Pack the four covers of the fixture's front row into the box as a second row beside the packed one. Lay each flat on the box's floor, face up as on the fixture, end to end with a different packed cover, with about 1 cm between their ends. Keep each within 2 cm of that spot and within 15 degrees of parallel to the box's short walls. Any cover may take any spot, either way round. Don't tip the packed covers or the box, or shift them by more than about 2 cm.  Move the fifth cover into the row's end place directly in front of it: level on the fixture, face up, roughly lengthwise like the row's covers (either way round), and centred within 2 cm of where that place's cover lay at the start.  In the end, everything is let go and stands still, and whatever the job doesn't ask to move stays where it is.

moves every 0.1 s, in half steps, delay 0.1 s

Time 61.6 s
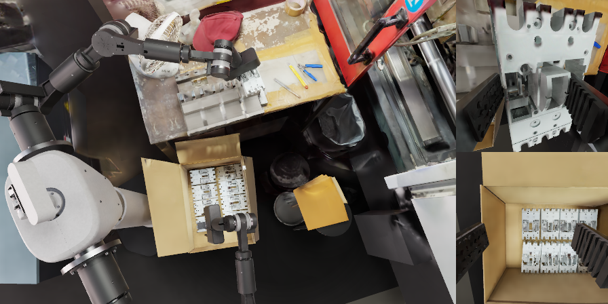C579 R476836239467594497485498599079e520769158 L516780383530594514589467532052e410709376

hold
hold
L510564482501502502490e514528492
L523688444504508502490e537580476
L514722426503510505490e540594469
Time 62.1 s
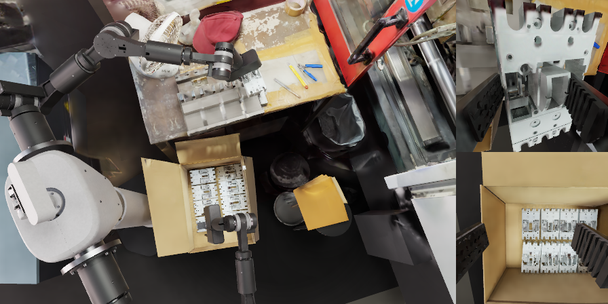C579 R476836239467594497485498599079e520769158 L520794379532594515589465530052e412713375

L494628455501506506490e522554482
L496534486
hold
hold
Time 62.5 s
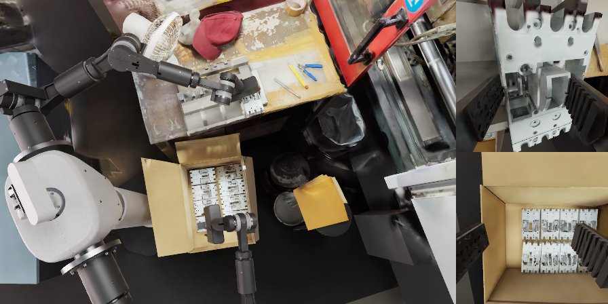C579 R476836239467594497485498599079e520769158 L518811373529595515591468527052e416723371

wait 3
L501502502
L501504502
L503506501
L503506501
L502506499
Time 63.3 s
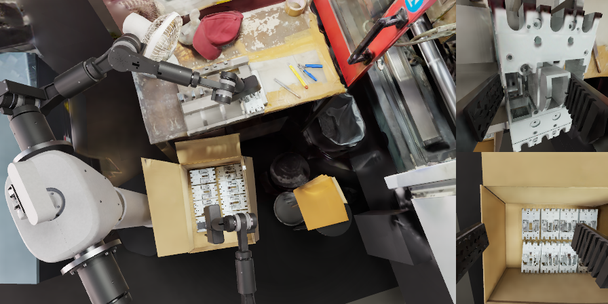C579 R476836239467594497485498599079e520769158 L519811374529594515591468527052e416723371

L500506500
L501506502
L501504502498502501490
L503504501e500514507
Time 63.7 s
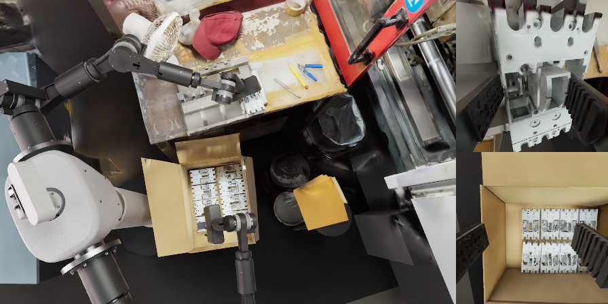C579 R476836239467594497485498599079e520769158 L520812374529594515591468526052e416724371

L503506501
L500508500
L500506500
L500506500
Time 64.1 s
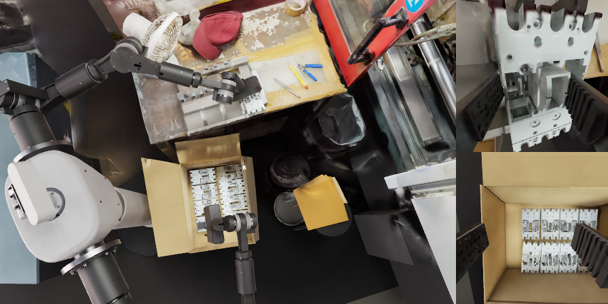C579 R476836239467594497485498599079e520769158 L520813374529595514591468526052e416726372

L500508500
L500506500
L500500500
hold
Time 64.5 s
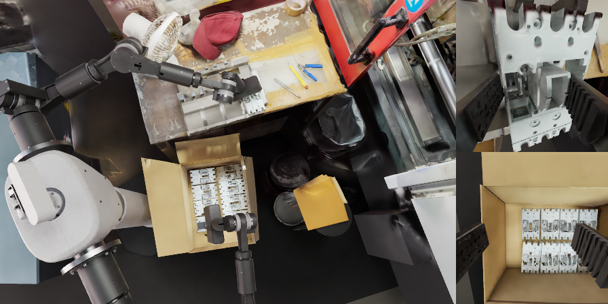C579 R476836239467594497485498599079e520769158 L520813374529595514591468526052e416727372

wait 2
L500500500500500500514
L500498500500500500511
L500486500500500500507
L500474500
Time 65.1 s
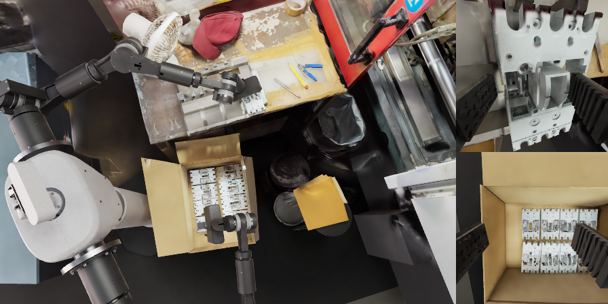C579 R476836239467594497485498599079e520769158 L520813374529595514591468526063e416726372

L500454500500500500516
L503436501500500500517
L504418500501500497506
L503408501
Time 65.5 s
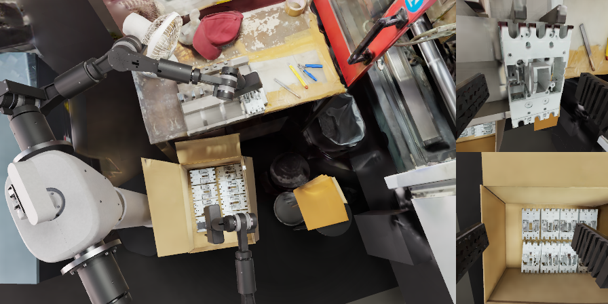C579 R476836239467594497485498599079e520769158 L520802374529595514591468527079e415721371

L503410501
L504418500
L503452498
L503484501
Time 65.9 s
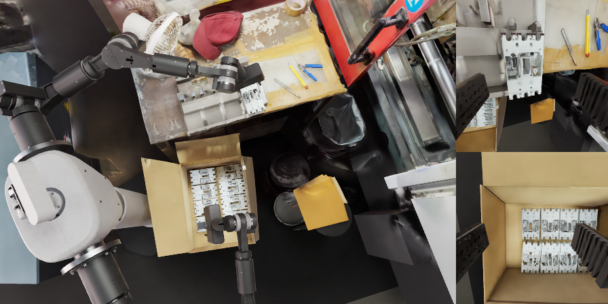C579 R476836239467594497485498599079e520769158 L520787374530594514591467527079e414716370

hold
hold
hold
hold
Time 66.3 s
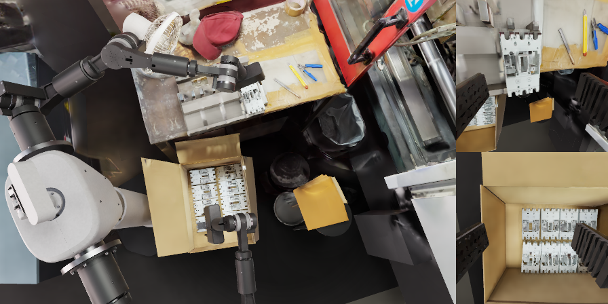C579 R476836239467594497485498599079e520769158 L520787374530594514591468527079e414716369

hold
hold
hold
hold
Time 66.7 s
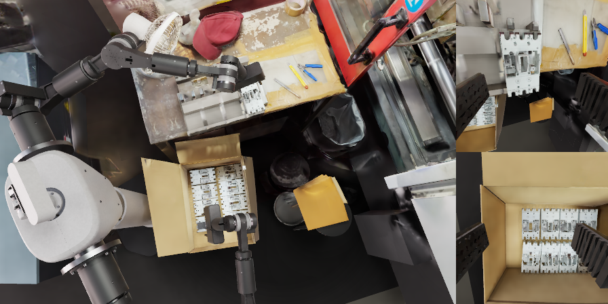C579 R476836239467594497485498599079e520769158 L520787374530594514591468527079e414715369

hold
hold
hold
hold
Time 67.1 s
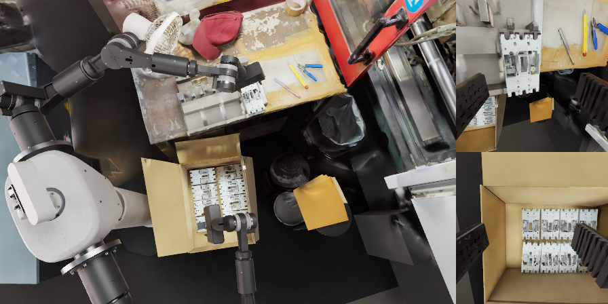C579 R476836239467594497485498599079e520769158 L520787374530594514591468527079e414715369

done
